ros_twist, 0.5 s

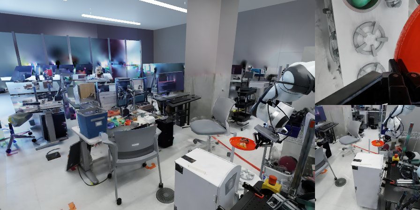R 435 -384 43, 34 3 -94, 94 5 35, 3. Camera -1 772 626, 77 -57 -27, -60 -80 0

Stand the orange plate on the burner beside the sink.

twist: {linear: {x: 0.011, y: -0.015, z: -0.121}, angular: {x: 0.01, y: -0.01, z: -0.10}}
gripper: {position: 0.000}
